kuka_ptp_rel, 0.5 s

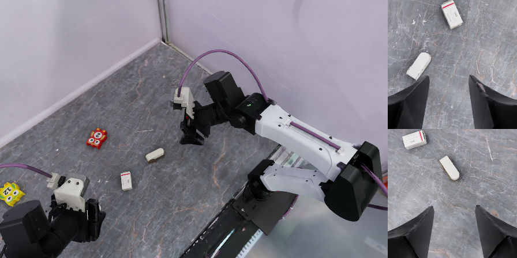R joints -3 55 42 -30 -35 -26, 266 -228 165, 61 55 -56, 65 -76 -4, 54. L joints -30 74 54 -26 20 17, 269 91 155, 38 -64 -67, -84 -55 4, 50. Camera -1 8 805, 34 -36 -87, -72 -70 1

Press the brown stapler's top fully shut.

R: PTP_REL {A1 4.18, A2 -2.83, A3 7.63, A4 -12.07, A5 13.51, A6 7.89}
R: GRIP(55.3)
L: PTP_REL {A1 7.32, A2 -10.48, A3 -2.32, A4 -8.05, A5 -4.30, A6 -3.72}
L: GRIP(51.2)
